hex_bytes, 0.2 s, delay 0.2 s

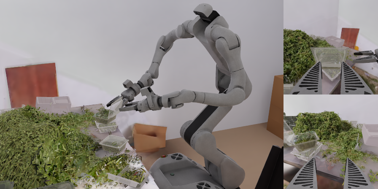R -195 807 1965, -71 39 -59, -63 4 78, 94. L -102 711 1729, -84 32 43, 45 -1 89, 61. Camera 884, 0 34 94, 100 0 0

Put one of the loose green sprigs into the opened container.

7E187B7FF7887B183A5178047FC7FA81E7A48079FD
